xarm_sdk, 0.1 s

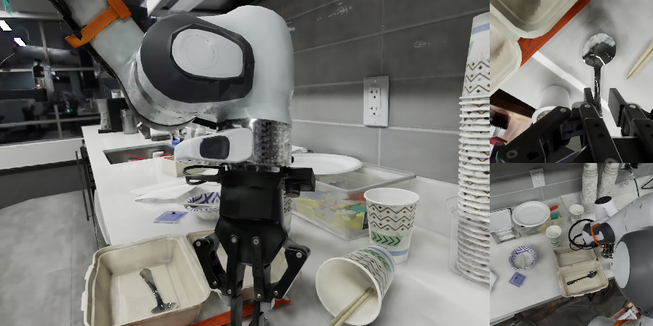R 347 -299 58, -27 -15 -95, 48 -88 0, 22. Camera 151 -544 307, 63 75 -21, 75 -66 -7
arm.set_servo_cartesian([347.2, -298.8, 58.2, 180.0, 17.8, 28.7])
arm.set_gripper_position(213)

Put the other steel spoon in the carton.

arm.set_servo_cartesian([352.0, -296.2, 53.4, 180.1, 17.3, 29.0])
arm.set_gripper_position(209)
